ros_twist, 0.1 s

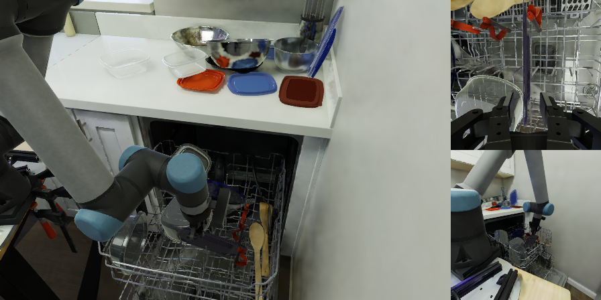R 523 -52 -166, 5 22 -98, -27 -94 -22, 30. Camera 564 -537 521, 4 76 -65, 100 -6 -1

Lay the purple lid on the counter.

twist: {linear: {x: 0.000, y: 0.000, z: 0.000}, angular: {x: 0.00, y: 0.00, z: 0.00}}
gripper: {position: 0.030}
